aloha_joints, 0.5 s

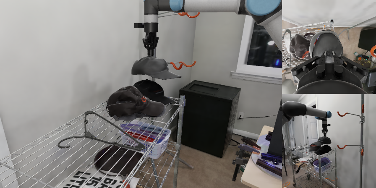R joints -164 -51 50 -88 -90 11, 690 341 262, -1 -1 -100, 9 -100 1, 19. Camera 38 1210 406, 60 -72 -34, -77 -64 0
[-2.856, -0.886, 0.866, -1.541, -1.576, 0.195, 0.22]

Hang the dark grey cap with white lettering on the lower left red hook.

[-2.859, -0.908, 0.830, -1.494, -1.572, 0.192, 0.00]
